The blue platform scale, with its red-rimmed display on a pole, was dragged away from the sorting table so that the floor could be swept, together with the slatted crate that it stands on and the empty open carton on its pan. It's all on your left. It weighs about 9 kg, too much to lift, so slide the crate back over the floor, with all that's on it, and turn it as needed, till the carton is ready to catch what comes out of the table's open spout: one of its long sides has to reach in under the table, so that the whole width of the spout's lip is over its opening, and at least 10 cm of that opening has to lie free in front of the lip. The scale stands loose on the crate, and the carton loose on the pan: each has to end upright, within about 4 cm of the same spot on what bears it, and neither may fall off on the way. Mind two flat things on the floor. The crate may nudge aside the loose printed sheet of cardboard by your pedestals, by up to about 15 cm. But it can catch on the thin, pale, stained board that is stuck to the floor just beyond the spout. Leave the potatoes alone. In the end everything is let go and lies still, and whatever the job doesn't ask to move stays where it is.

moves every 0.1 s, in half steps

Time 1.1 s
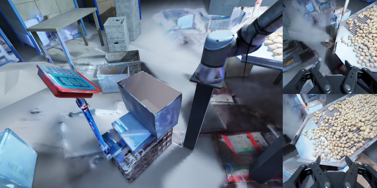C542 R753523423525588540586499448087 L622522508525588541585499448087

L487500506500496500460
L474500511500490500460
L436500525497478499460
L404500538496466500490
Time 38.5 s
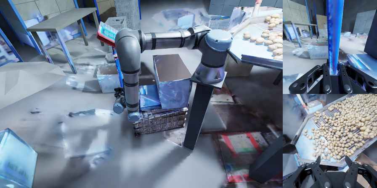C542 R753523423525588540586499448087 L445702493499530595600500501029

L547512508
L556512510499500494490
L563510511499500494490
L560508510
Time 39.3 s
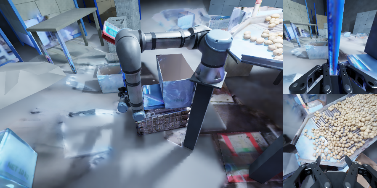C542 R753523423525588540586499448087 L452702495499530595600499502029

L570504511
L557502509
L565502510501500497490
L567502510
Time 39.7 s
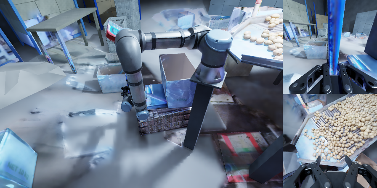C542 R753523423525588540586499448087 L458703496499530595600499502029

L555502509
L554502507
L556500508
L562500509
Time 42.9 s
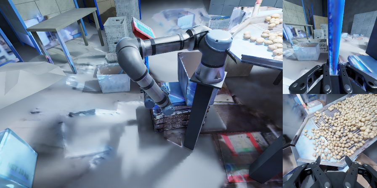C542 R753523423525588540586499448087 L499702502499528596600499501029

L549500507
L546500507
L549500507501504497490
L552502508
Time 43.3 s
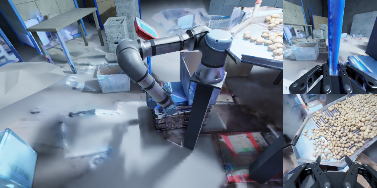C542 R753523423525588540586499448087 L504702503500528596600498500029

L546502507
L549502507
L552500508501504497490
L549502507
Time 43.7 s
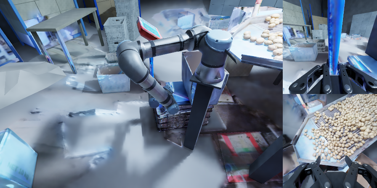C542 R753523423525588540586499448087 L509702504501528596600498499029

L551500506
L552500508501504497490
L552500508
L557500509501506497490
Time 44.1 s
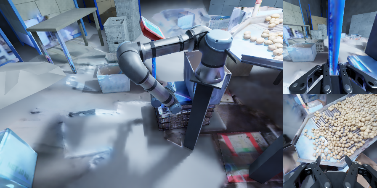C542 R753523423525588540586499448087 L513702504502528596600498498029

L555500509501506497490
L549500507
L552500508501506497490
L555500509501506497490
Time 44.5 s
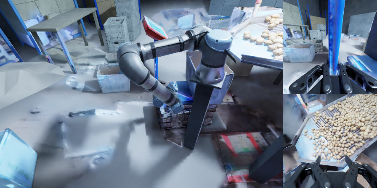C542 R753523423525588540586499448087 L518702505504527596600498496029

L552500508501506497490
L554500507501506497490
L555500509501506497490
L551500506501506497490
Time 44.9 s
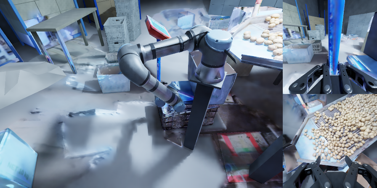C542 R753523423525588540586499448087 L523702506506527596600498494029

L552500508501506497490
L555500509501508497490
L556500508501508497490
L565500510501510497490
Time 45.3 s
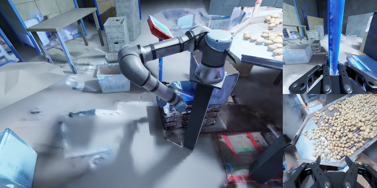C542 R753523423525588540586499448087 L527702507507527596600498493029

L562498509501510497490
L566498509501510497490
L572498510500512496490
L564496508500510496490
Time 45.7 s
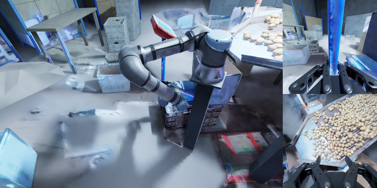C542 R753523423525588540586499448087 L533702507511526596599498489030

L555496509501510497490
L544498506501508497490
L539498506501506497490
L536500506501506497490
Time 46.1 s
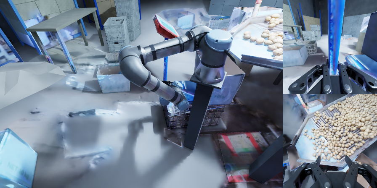C542 R753523423525588540586499448087 L537702508513526596599498487030

L531500505
L534500505
L534500505499506498490
L533500503499506498490
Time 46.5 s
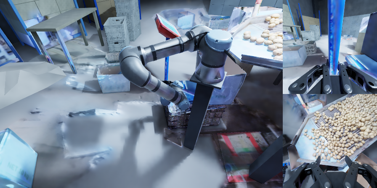C542 R753523423525588540586499448087 L540702509515526595599498485030

L533500503499506498490
L533500503499506498490
L530500503501506497490
L527500502
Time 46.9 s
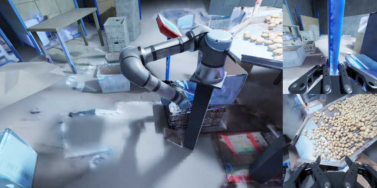C542 R753523423525588540586499448087 L542702509516526595599498484031

L525498503
L517498501
L510496501500502500490
L506496501
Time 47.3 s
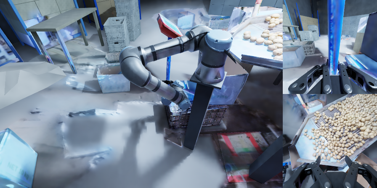C542 R753523423525588540586499448087 L543702509517526595599498483031

L503496501
L500496500
L499498498500500500540
L497498499500500500540
L496498498500500500540
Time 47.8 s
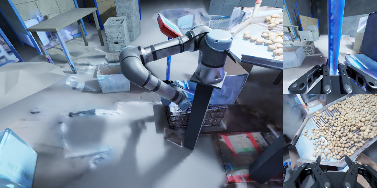C542 R753523423525588540586499448087 L543702509517526595598498483034

L493500497501500502540
L491500496499500503540
L491496494499498503534
L493492493499500503519
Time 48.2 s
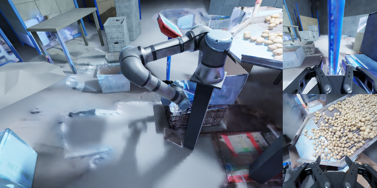C542 R753523423525588540586499448087 L543702509517526595598499483073

L493492493499500503517
L497492495500500500512
L498494497
L498496497
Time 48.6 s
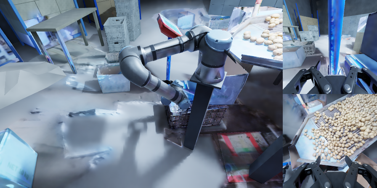C542 R753523423525588540586499448087 L542701508517526595598499483087

L500500500
hold
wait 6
L499496487
L495492473
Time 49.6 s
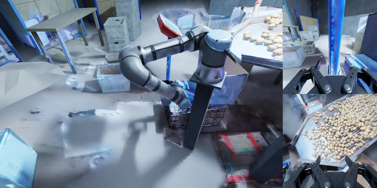C542 R753523423525588540586499448087 L542701508517526595598499483087

L486484443500504500500
L478476418500506500500
L465470402500514500500
L458466392500520500500
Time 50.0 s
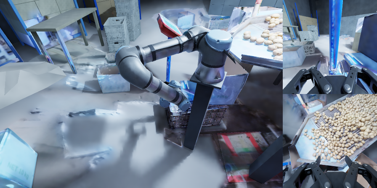C542 R753523423525588540586499448087 L540700500519526595598499480087

L449466398500526500500
L440470403501532502500
L443476422501530502500
L446480439501526502500
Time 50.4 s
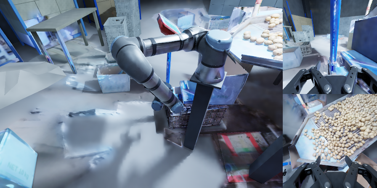C542 R753523423525588540586499448087 L534696489530526592595499469087

L462484460500518500500
L475490475500512500500
L485494488500506500500
L491496494
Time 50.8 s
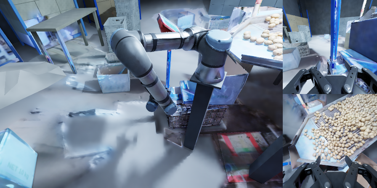C542 R753523423525588540586499448087 L530695485536526590593499463087

L495498496
L496498498
hold
hold
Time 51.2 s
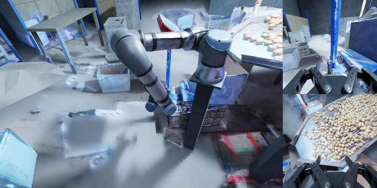C542 R753523423525588540586499448087 L530695485536526590593499463087

hold
hold
hold
hold
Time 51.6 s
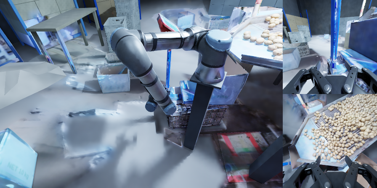C542 R753523423525588540586499448087 L530695485536526590593499463087

hold
hold
hold
hold
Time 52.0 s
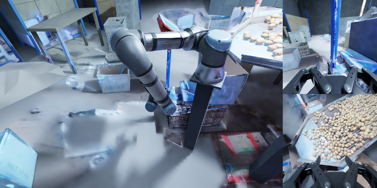C542 R753523423525588540586499448087 L529695485536526590593499463087

hold
hold
hold
hold
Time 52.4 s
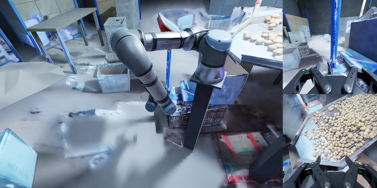C542 R753523423525588540586499448087 L530695485536526590593499463087

done
